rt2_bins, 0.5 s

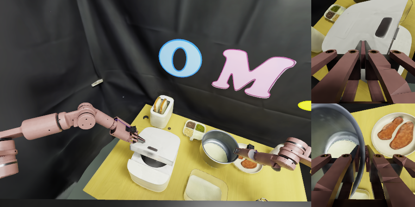R 451 -456 191, 54 -3 -84, -41 -88 -23, 10. L 463 70 291, 6 -61 -79, -100 -8 -2, 0. Base. Camera 60 -1 975, 70 0 -71, 1 -100 0

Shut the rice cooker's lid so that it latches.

0 128 128 105 128 128 128 255 118 131 107 133 131 106 255 128 128 128
